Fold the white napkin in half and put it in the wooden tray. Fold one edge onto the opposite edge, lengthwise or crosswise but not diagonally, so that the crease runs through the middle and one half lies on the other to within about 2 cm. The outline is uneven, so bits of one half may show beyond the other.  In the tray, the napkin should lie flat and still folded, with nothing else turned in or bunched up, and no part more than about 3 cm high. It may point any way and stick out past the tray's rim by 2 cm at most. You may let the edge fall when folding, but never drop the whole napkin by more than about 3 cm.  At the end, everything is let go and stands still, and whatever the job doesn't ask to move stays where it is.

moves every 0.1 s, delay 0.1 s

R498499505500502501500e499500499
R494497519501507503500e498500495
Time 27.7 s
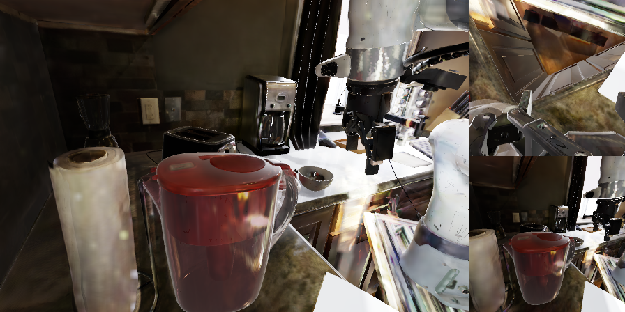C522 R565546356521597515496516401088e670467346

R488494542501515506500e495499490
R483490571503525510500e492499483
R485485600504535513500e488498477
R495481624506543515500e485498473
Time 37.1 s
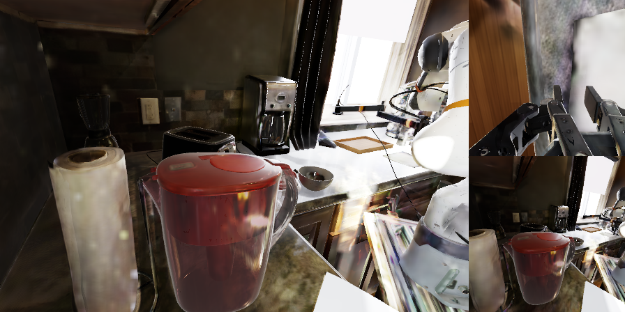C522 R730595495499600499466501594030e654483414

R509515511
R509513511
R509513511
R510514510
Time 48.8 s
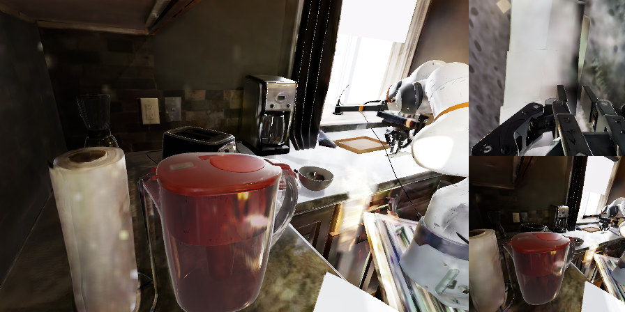C522 R719600535500600500447501585023e659514431

R499503499
R499503499
R499503499500500500478
R499503499500500500478
R498503499500500500481
R498504499500500500490
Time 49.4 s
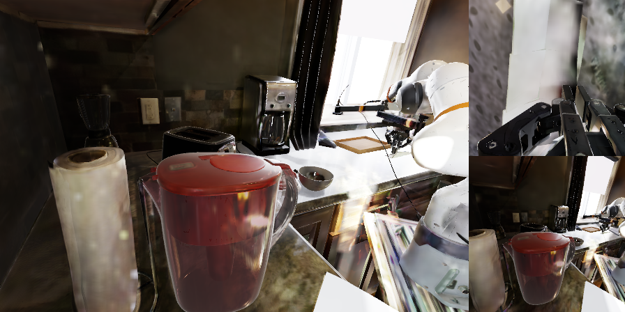C522 R719600535500600500447500585009e659514431

R499504499500500500491
R499504499500500500491
R499504499500500500491
R499504499
R499503499
R499503499
R499503499
R498496500
R497489502
R496476505
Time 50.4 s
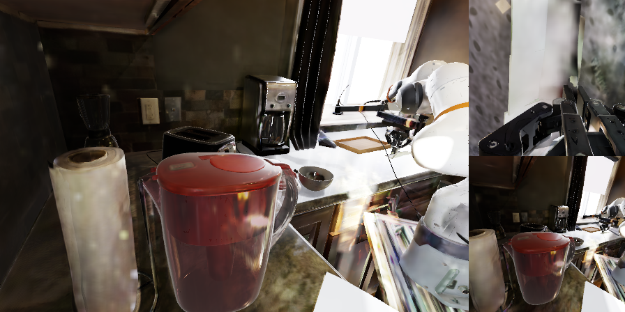C522 R719600535500600500447500585009e659514431

R494462507
R495463507
R498469506
R500479503
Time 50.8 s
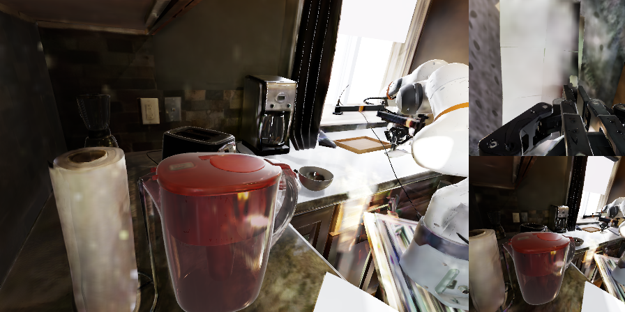C522 R717594537499600500447500585009e659515431

R501485501
R501488500
R500488500
R500488500
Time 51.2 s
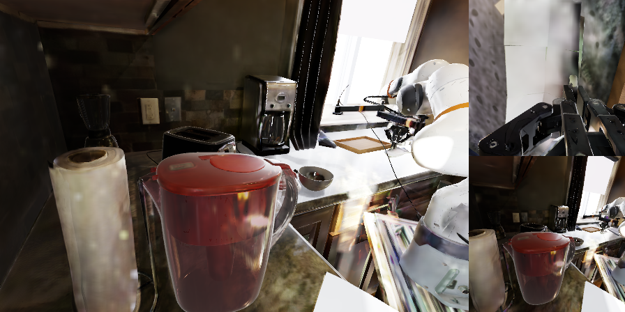C522 R717593537499600500447500585009e660515431

R500490499
R500493498
R500496497
R500497497
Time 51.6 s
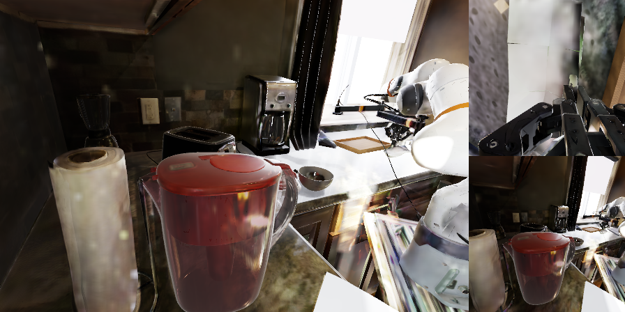C522 R717591537500600501447500585009e660515431

R500498497
R499499497
R499499498
R499500498
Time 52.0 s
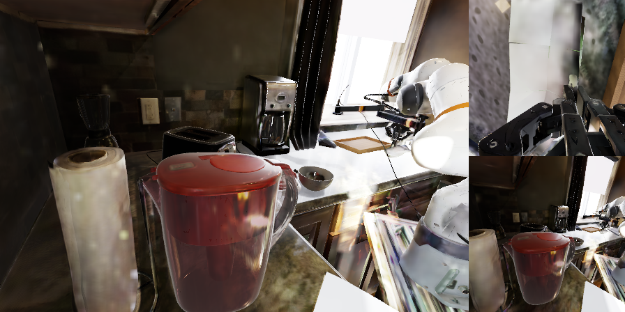C522 R718590537500600500447500585009e660515431

R499501498
R499501498
hold
hold
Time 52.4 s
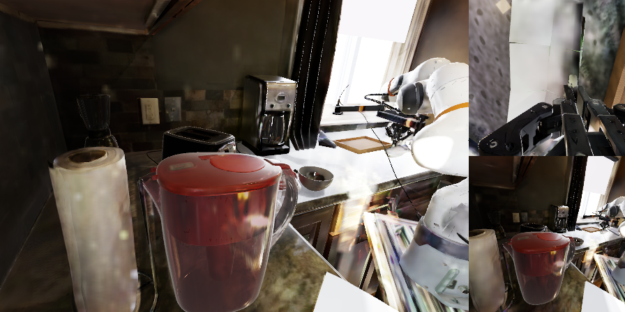C522 R718591536500600500447500585009e660514431

R499500501
R499500502
R499500502
hold
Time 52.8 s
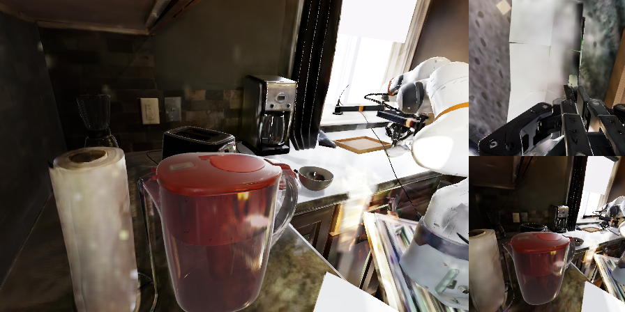C522 R717590536500600499447500585009e659514431

hold
R502501501
R502501501
R502500501
R502500501
R502500502
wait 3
R495498504502499501492
R490495507503499501492
R479491512505499503492
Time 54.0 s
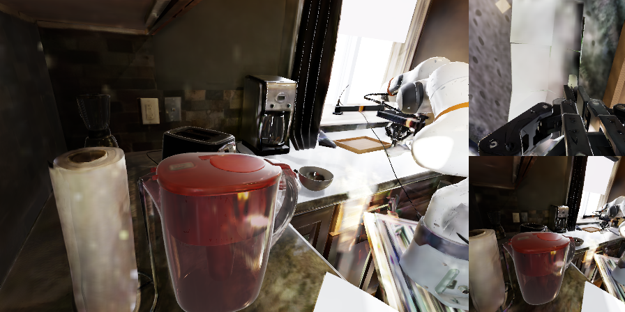C522 R717590538501600501447499585009e659513431

R469488515506499504492
R459489519508499506492
R452492521509500507492
R462496514507501506492
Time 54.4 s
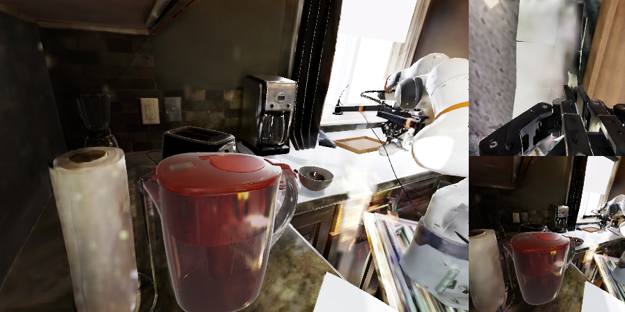C522 R709587544498600508446492583009e656510431

R462500513507501506492
R461503514508501507492
R469503511506501506492
R470506516507501507492
